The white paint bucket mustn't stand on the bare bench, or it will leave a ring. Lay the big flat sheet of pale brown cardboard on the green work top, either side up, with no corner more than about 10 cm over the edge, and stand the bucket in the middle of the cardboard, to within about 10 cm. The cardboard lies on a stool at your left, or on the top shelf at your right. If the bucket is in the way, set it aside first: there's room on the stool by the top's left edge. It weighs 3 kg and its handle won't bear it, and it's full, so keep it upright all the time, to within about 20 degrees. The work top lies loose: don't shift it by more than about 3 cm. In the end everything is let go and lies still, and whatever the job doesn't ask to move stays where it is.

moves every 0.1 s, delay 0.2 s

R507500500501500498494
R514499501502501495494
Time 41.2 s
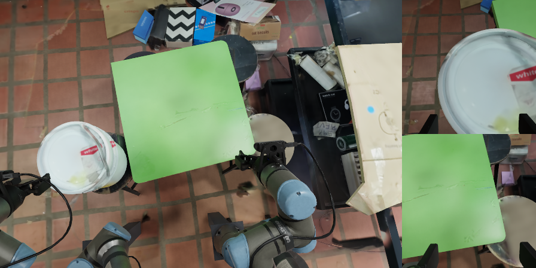C578 R555700276495587549600500510087 L375702256496588547600500509087

R533498502505501489489
R546497502507502484495
R562497502510502478490
R569496503511503476495
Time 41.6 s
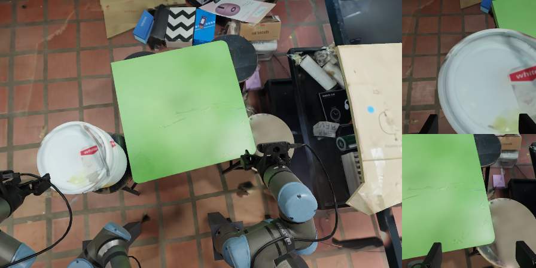C578 R563699277503585552599491509078 L375702256496588547600500509087

R574495503512503474489
R574495503511503474494
R573495502511503474490
R574495503511503474500
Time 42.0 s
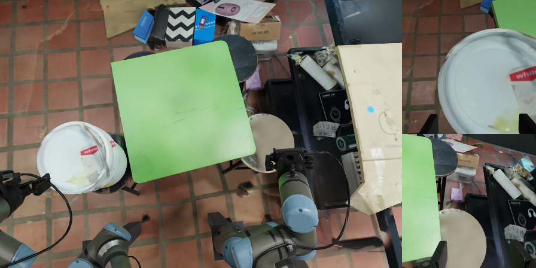C578 R588698278529572563592461502068 L375702256496588547600500509087

R568497503508504474500
R563500503505505473500
R552505504499506472500
R546508504495507470500
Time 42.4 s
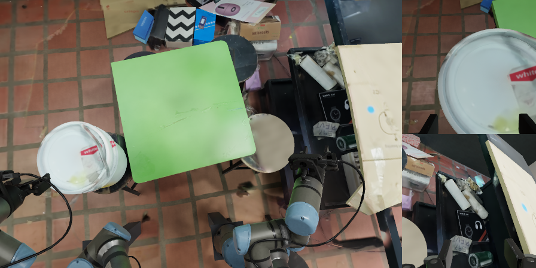C578 R614696279553550569574433492060 L375702256496588547600500509087

R538510506492509470500
R535511506491510470500
R533512507491510471500
R532512508490510473500
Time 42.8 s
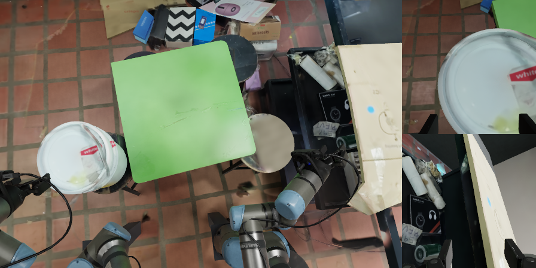C578 R630698280574529560543410491060 L375702256496588547600500509087

R530511509492509478500
R527510509493509483500
R519506507496506489500
R512504505497504493500
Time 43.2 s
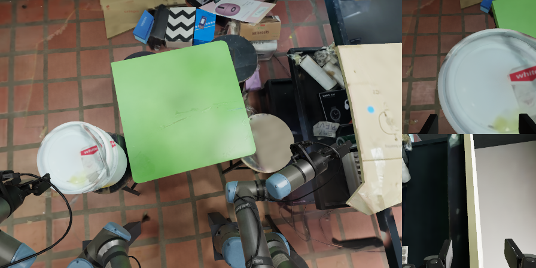C578 R642702283587509548511401499060 L375702256496588547600500509087

R505501502499502497500
R502501501
hold
hold
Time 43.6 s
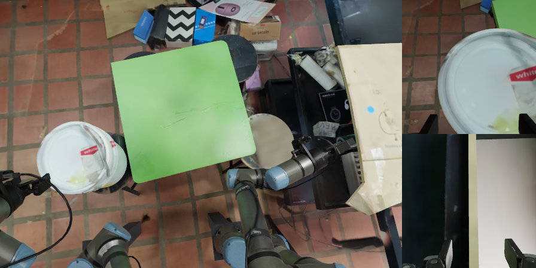C578 R646704285590504543503400502060 L375702256496588547600500509087

hold
R503500502
R505500503
R513501506
R518502509
